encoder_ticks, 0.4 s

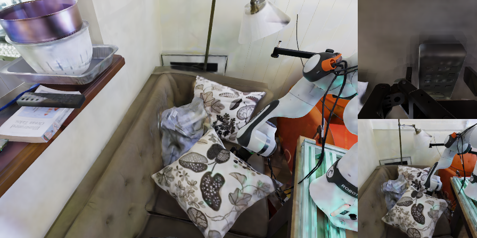R joints -79 90 22 -108 3 186 -131, 323 -241 1, 31 28 -91, -77 64 -7, 73. Camera 316 479 989, 32 -66 -68, -90 -44 0
1146,3072,2299,815,2080,4166,563,73

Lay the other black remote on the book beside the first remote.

1145,3069,2299,814,2079,4165,567,73
